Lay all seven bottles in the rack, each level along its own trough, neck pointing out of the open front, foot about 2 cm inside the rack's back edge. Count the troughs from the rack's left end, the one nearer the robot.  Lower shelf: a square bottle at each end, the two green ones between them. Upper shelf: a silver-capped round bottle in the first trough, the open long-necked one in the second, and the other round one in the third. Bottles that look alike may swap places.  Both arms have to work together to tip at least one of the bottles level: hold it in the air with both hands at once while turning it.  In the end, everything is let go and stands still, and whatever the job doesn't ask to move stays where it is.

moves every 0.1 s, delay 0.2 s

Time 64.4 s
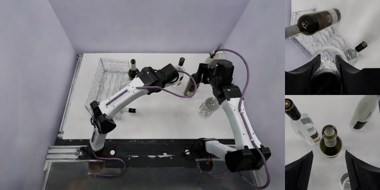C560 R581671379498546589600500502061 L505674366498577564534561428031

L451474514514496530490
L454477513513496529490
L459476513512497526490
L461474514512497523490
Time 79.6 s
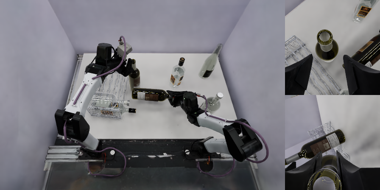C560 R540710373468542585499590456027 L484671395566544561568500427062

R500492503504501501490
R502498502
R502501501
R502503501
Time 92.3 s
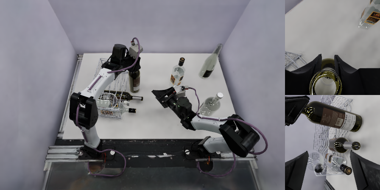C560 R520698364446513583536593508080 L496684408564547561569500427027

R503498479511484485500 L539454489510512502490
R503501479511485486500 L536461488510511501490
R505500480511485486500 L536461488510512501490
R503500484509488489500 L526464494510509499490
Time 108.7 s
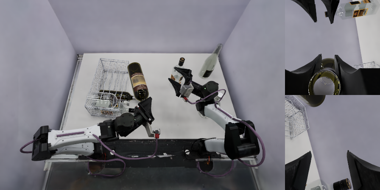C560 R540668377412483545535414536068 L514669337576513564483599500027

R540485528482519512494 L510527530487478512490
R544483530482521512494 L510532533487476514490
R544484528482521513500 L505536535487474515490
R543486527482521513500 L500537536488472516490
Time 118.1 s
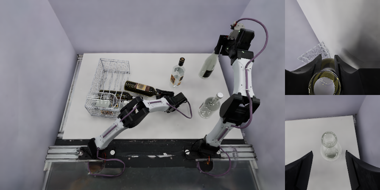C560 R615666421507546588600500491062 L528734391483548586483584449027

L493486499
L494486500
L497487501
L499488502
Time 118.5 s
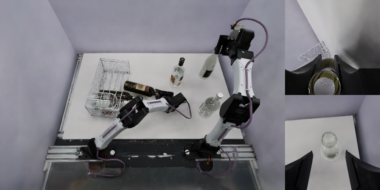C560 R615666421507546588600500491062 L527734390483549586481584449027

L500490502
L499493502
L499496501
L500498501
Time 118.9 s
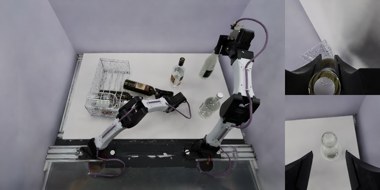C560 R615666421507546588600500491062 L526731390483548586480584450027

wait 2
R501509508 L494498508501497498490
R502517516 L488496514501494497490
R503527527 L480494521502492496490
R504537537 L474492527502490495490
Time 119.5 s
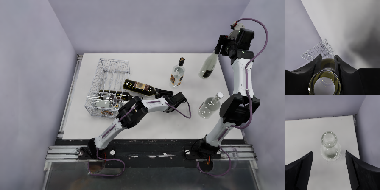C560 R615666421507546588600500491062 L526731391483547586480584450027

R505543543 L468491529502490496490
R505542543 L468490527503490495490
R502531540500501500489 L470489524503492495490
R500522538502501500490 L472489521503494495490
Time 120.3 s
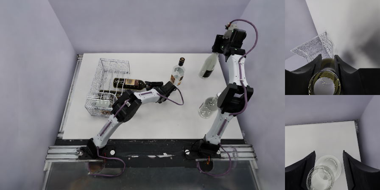C560 R619679437507546588600500492052 L507728404471545584495587452027

R497512509 L472495513499505498490
R497513509 L477495512499506497490
R498512508 L481494513500505496490
R498510506 L483494514500505496490
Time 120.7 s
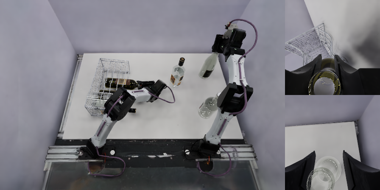C560 R619679438508546588600500492052 L494729405470546583496587450027

R500505502 L493502511500504494490
L501509507499505493490
L508516503498505491490
L512524499496505490490
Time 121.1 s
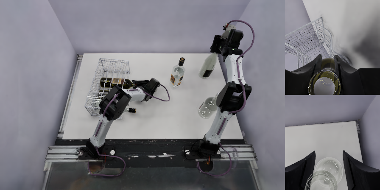C560 R618682440508547588600500491052 L486730407470548583497586449027

L512528498494506491524
L512531497492506491524
L521528496493506492522
L530527493493505491500
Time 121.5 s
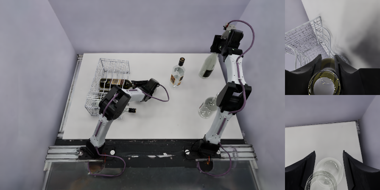C560 R618681440508546588600501491052 L485730406470548582497586449038

L540525491493505491500
L548523491494504490500
L551522491494503490500
L548528489493503491500
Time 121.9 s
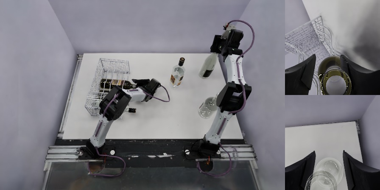C560 R618681440508546588600501491052 L488728405469548582494585448050

L540534489492502493500
L529540490491502493500
L524542492491502494500
L521542493491502494500
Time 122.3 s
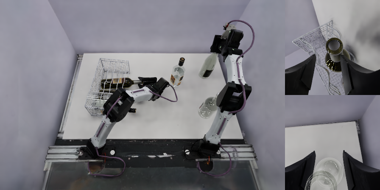C560 R618681440508546588600501491052 L498721404469544584494587452050

L522541495492502493500
L523541495492503493500
L523542495492503493500
L522544495491503493500
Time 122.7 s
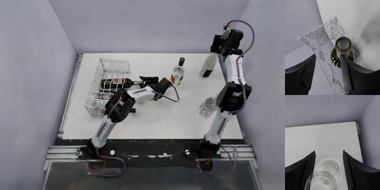C560 R618681440508546588600501491052 L500718403466542584491588453050

L523545495491504493500
L522547495491504492500
L520549496490504491500
L520551497490504491500
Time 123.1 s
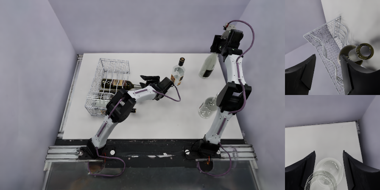C560 R618682440508546588600501491052 L501715403464539585490589455050

L519552497490504490500
L519553497490504490500
L519553497490505490500
L519550497490505491500
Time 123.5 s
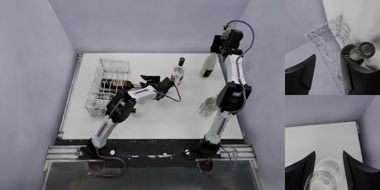C560 R618682440508546588600501491052 L501714403464538585489589455050

L517543497490505491500
L515531499492505490500
L512523500492504491500
L509519500493504493500
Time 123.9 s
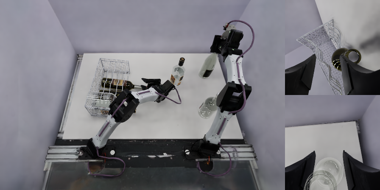C560 R618682440508546588600501491052 L503722402464541584490588453050

L507517500493504495500
L504514499494504497500
L502511499495503498500
L500507499497502500500
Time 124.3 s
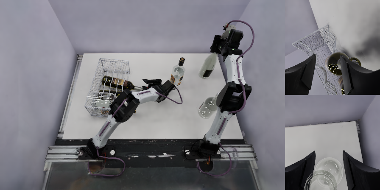C560 R618682440508546588600501491052 L505725402468546583495587451049

L498505499
L497503498
L497502499
L497500499
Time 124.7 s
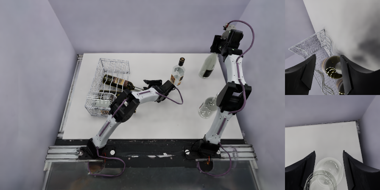C560 R618682440508546588600501491052 L507727402472549582496585448049

L497498500
L498498500
L498498500
L498498499
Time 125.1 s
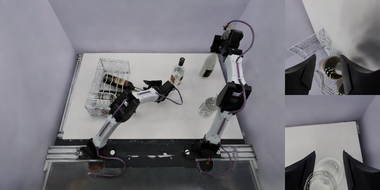C560 R618682440508546588600501491052 L507728402472549582496585447049

L498498500
L498498500
L498498500
L498498500
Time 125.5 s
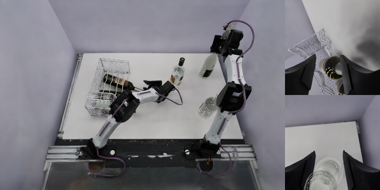C560 R618682440508546588600501491052 L507728402472549582495585447049

L499498500
R500499500500500500460 L499498500
R500499500500500500460
R500499500500500500460
R500499500500500500469
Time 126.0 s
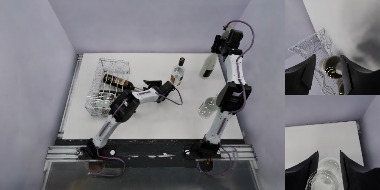C560 R618682440508547588600501491036 L506728402471549582495585448049

R500499500500500500469
R500499500500500500469
R500489502503500499490 L502490501
R501480504506500498490 L504481502498501499500
R501466505510500497490 L503478501494504497500
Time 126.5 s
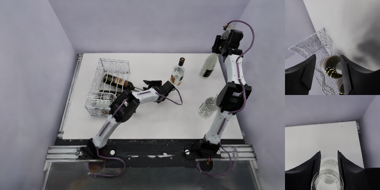C560 R618682440508547588600501491032 L506727402471549582494585448049

R501452506514500496490 L503476501490506494500
R500440504515500496490 L502480498485510490500
R499429501515500496490 L499478497482512487500
R496422491516500496490 L497477497480514485500
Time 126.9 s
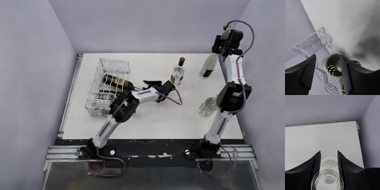C560 R618682440508547588600501491032 L506727400471553580490581442049

R497423494518500496490 L498480497485511487500
R498424499520500495490 L502486497490508490500
R498422501522500495490 L506492497494506493500
R499422502522500494490 L507494497496505494500
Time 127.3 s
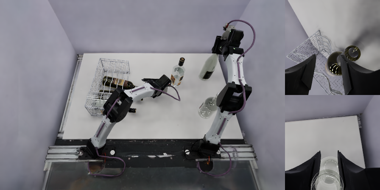C560 R617682437507552585600502491032 L503724400482567572492572431049

R499422502522500494490 L506493498497504494500
R499422502522500494490 L506493498498503494500
R499424503522500495490 L505492499499502494500
R495425494521501495490 L502492497493505493500
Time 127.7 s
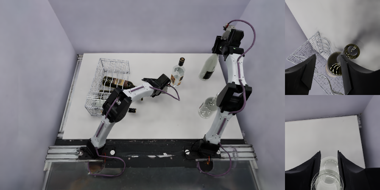C560 R617681437507551586600501491032 L504724399484570570490569429049

R491432484520501495490 L498493496489507493500
R488444475517502496490 L494495495486509493500
R488462476513502497490 L492497496487509495500
R488480477509502498490 L493499495487509495500
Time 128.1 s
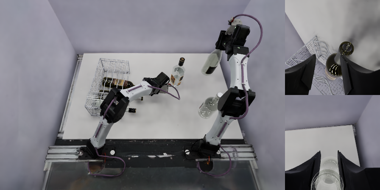C560 R615664431509540591600499490032 L505723398493576565491564424049

R489493479507502500490 L495500494487510495500
R489501477505502500490 L496500494487510495500
R488497475505502501490 L496499494486510495500
R488487474508502501490 L495497495486510495500
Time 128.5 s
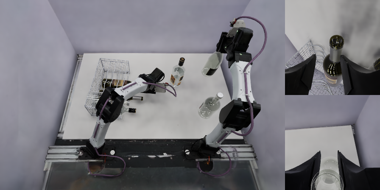C560 R610658418510536593599497490032 L503723396502585553488553416049

R489482477509501501490 L497496496487510495500
R491493484510501501490 L498491497487511493500
R494508493511501501490 L499488498485513491500
R497527505507501501490 L499488497483514490500
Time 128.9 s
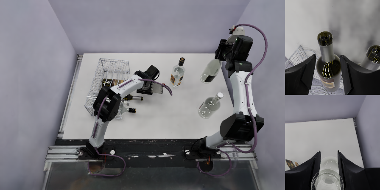C560 R605656405510535593599498490032 L499725392509592538483539409049

R501537515505501501490 L498489496482515490500
R503533522504501501490 L499495494483514492500
R504525522506501500490 L500503491483513494500
R503523520503501500490 L502511491487510497500
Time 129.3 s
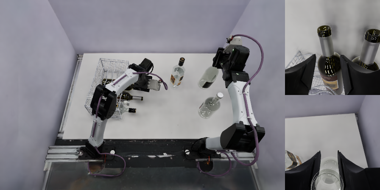C560 R603664399510536593600499490032 L497720392521595523477527407049

R503526518500500501490 L503513494491507499500
R502533514495500502490 L503511497495504500500
R501542512491499502490 L503509501497503500500
R501539513492499502523 L503509503
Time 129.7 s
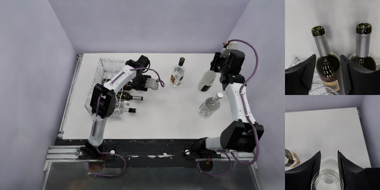C560 R603671399510539592600499490032 L497719389527596511471519406049

R501536513492499502523 L503509504
R501532514494499502522 L502507504
R500539510491499502500 L501504504
R500544508488499503500 L500500503
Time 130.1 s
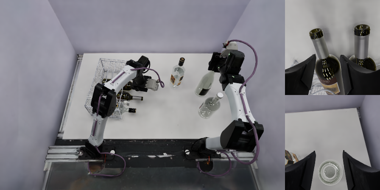C560 R603671400510537593599499490052 L498721389527596508469517407049

R500546506487499503500 L500498503
R500547505487499503500 L500498502
R500539498487500503500
R500526488489500502500
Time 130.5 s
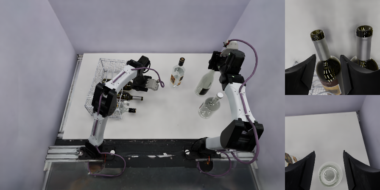C560 R603671401509535593600499490053 L498722390527596508468517407049

R499510477491500501500
R499497470494500501500
R498488466496500501500
R498485467497500501500
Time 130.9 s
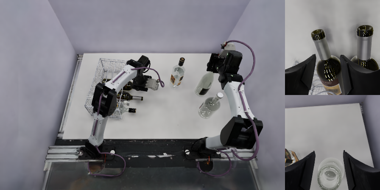C560 R602676400508542590600500491053 L498721390527596508468517407049

R499490471496501500500
R501498479495501501500
R502500483495501500500
R502498485496501500500
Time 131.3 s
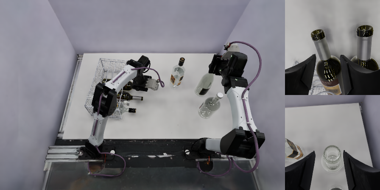C560 R601669392507541591600500492053 L498722390527596508468517407049

R503494485497501500500
R503491486
R503490487
R502492487
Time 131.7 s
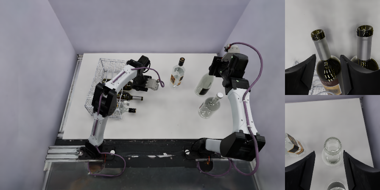C560 R600669388507544590600501492053 L498722390527596508468517407049

R502494488
R503495489
R503496492
R503498494
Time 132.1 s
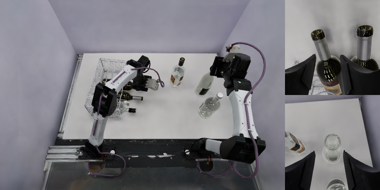C560 R600667386507544590600501492053 L498722390527596508468517407049

R503499495
R503499495
R503499496
R503498496
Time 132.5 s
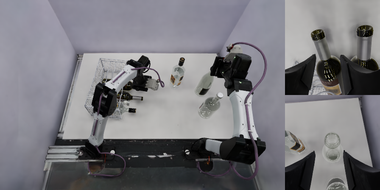C560 R600667385507544589600501492053 L498722390527596508468517407049

R501498497
hold
hold
hold
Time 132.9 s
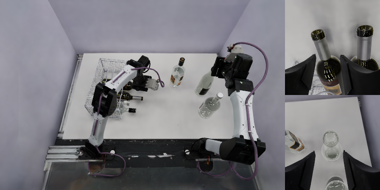C560 R601666384508545589600500491053 L498722390527596508468517407049

hold
hold
L507501496500496502510
L515502493500493504510
L527504487500488508520
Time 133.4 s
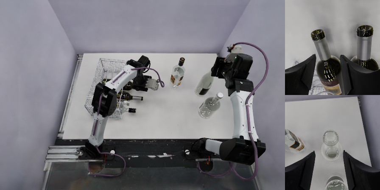C560 R601666384508545589600500491053 L498722390527596508468517407051

L537504483501485511514
L538507480501483512520
L531511481501482512511
L512520488500485510507
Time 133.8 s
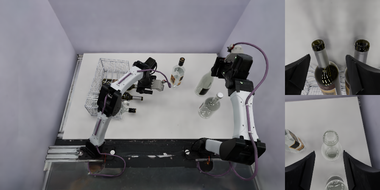C560 R601666384508545589600500491053 L506724387521597510476515404073

L500526495501489507500
L488526500502492505500
L485525502502495503500
L485514506504497501500
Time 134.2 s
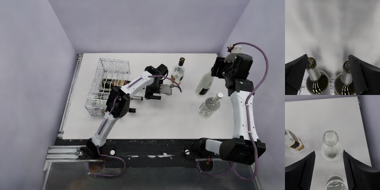C560 R601666384508545589600500491053 L513730382512599509484511402082

L486501511506497498500
L486491513507498497500
L485484512507499497500
L486482511506499499500
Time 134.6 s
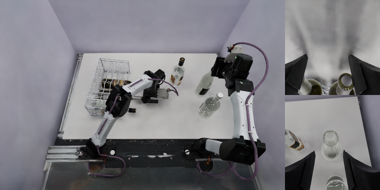C560 R601666384508545589600500491053 L509740380508599507486508401082

L486483510506499500500
L488484509505499501500
L489485508505499501500
L498479506505499501500
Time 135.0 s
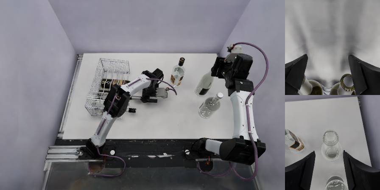C560 R601666384508545589600500491053 L508739382511599508487509401082

L508474505505499501500
R492501496 L510461505505499501500
R483501491499501500500 L511452503504499500500
R470502491498501501507 L508454498501499501493
R459503492498501501507 L503458492498500503493
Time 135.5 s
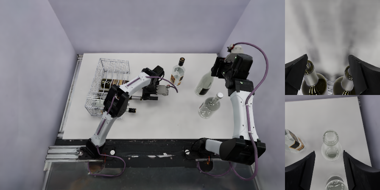C560 R600666384508545589600500491053 L509732385512598513488514402082

R466507493497503502500 L501471489497500504495
R471511501496505501500 L496480481496497503500
R474512508496506501500 L492485474495495501500
R473513512496506501500 L493484473496493499500
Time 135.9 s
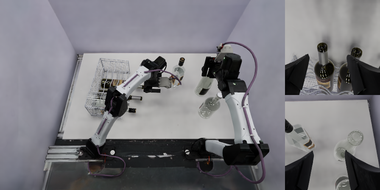C560 R587664384503544590600500497060 L511716387515597517489518402076

R469512517497505501500 L493471469499491493500
R470507518499506501500 L494459466502489488500
R470502518501506501500 L495456465503488485500
R470500520502507501500 L499456468505487482494
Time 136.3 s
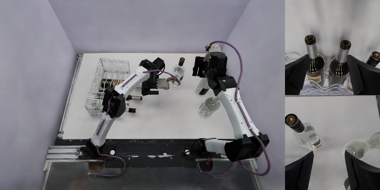C560 R576669387503548588600499497060 L506715380511599511496512401076

R470500521503507501500 L500463469505487482494
R471500520503507501500 L499471468504487483500
R475501519503506501500 L499473468504487482500
R480500519503506501500 L499472468505487481500
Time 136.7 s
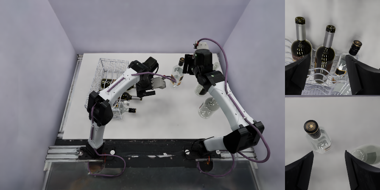C560 R565670392503549587600498497060 L500702370521596516510515402071

R484499518503507501500 L500472469505488481500
R490497513503506501500 L499472468505488481500
R496497507502505501500 L499473468505488480500
R500497502502505501500 L499478469504489482500
